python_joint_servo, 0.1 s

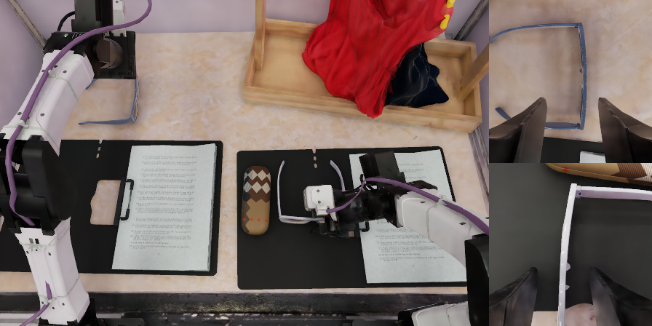R joints 12 89 36 -21 -51 -76, 236 -144 33, 1 80 -60, 100 5 9, 46. L joints -4 128 117 -41 -9 -1, 557 291 137, 62 10 -78, 3 -99 -11, 46. Camera 3 -17 841, 41 3 -91, 1 -100 -3
right.servo_j([0.203, 1.555, 0.629, -0.361, -0.893, -1.325])
right.gripper.move(0.046)
left.servo_j([-0.072, 2.233, 2.046, -0.717, -0.150, -0.014])
left.gripper.move(0.046)

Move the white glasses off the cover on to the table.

right.servo_j([0.196, 1.557, 0.623, -0.352, -0.894, -1.325])
